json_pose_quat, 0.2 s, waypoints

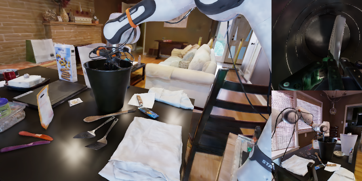R 738 -67 185, 8 5 -100, 100 1 8, 5. Camera 157 500 479, 53 -74 -41, -80 -60 4
{"arm": {"position": [0.738, -0.067, 0.185], "rotation": [0.009, 0.702, 0.711, 0.047], "gripper": 0.005}}

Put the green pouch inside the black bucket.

{"arm": {"position": [0.745, -0.071, 0.167], "rotation": [0.005, 0.698, 0.714, 0.060], "gripper": 0.000}}
